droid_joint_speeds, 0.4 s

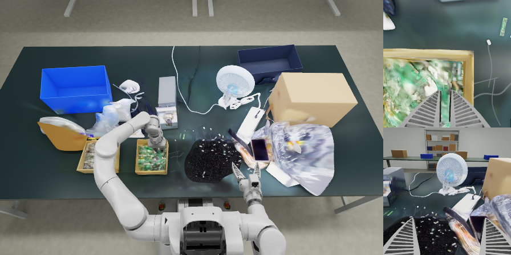R joints -143 3 9 -167 4 -24 6, 360 -261 233, 94 -1 -35, 0 -100 3, 119. L joints -23 42 116 -77 -155 49 50, 526 226 59, 3 0 -100, 1 -100 0, 16. Camera -126 37 1401, 52 -1 -85, -1 -100 1

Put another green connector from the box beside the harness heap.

[0.00, 0.00, 0.00, 0.00, 0.00, 0.00, 0.00, 0.01, 0.01, -0.01, 0.00, 0.01, 0.01, 0.00, -0.01, 0.85]
